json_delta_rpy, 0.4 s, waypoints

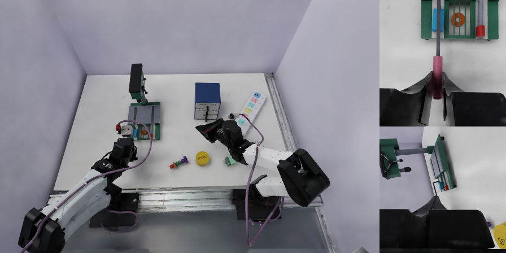R 288 -70 145, 77 53 -36, -24 -29 -93, 0. L 219 247 71, 79 2 -61, 2 -100 0, 15. Camera -184 -2 954, 51 -2 -86, -3 -100 1

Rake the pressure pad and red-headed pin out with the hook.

{"right": {"position": {"x": 0.0, "y": 0.0, "z": -0.1}}, "left": {"position": {"x": -2.5, "y": 2.1, "z": -1.8}, "rotation": {"roll": 0.0, "pitch": 1.0, "yaw": 0.8}, "grip": 0.00}}
